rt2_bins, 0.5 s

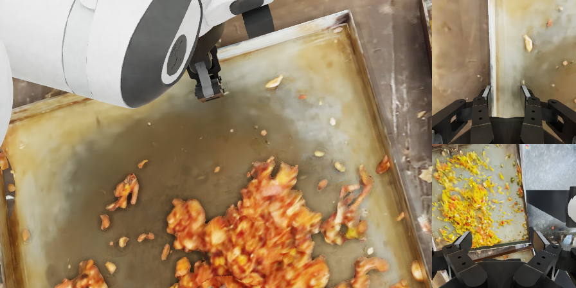R 332 -285 324, 0 0 -100, -100 3 0, 85. L 573 172 30, -3 0 -100, -96 -28 3, 39. Camera 284 34 754, 26 16 -95, 4 -99 -16

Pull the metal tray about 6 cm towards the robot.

0 128 128 128 128 128 128 0 129 128 176 128 128 128 135
